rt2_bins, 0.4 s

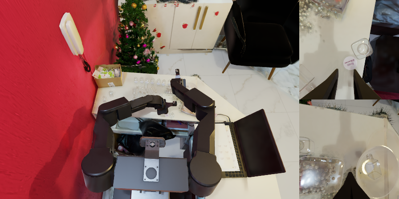R 661 -195 72, 43 -28 -86, -4 -95 30, 0. L 457 -93 50, 6 -40 -91, -100 -9 -2, 24. Camera -93 6 1211, 48 1 -88, 4 -100 1

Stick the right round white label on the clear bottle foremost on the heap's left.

0 128 128 128 128 128 128 255 128 124 117 129 128 129 224
